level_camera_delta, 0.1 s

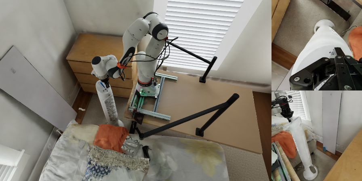R -237 1075 785, 8 99 10, 36 6 -93, 0. Camera 2065, 0 82 57, 100 0 0

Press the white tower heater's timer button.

R501500500500500500500
